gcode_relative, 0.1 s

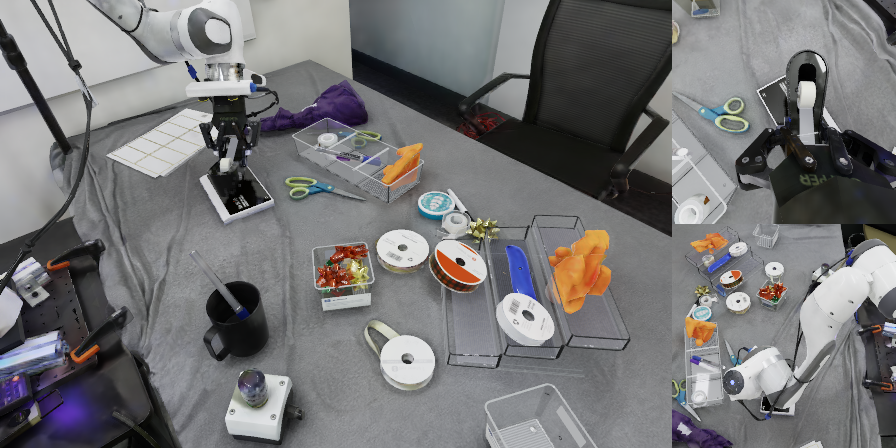R 537 148 70, -30 -37 -88, -79 62 1, 50. Camera 269 -716 624, 39 64 -66, 82 -58 -7

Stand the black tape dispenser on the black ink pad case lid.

G91 G1 X0.2 Y-0.2 Z-4.5 A0.0 B0.0 C0.0 S10.5
